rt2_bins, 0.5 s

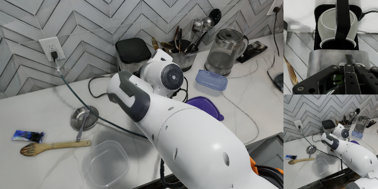R 679 27 209, 73 14 -66, -16 99 2, 0. Camera 99 126 801, 61 -12 -78, -18 -98 1

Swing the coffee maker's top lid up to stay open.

0 128 128 128 127 128 129 255
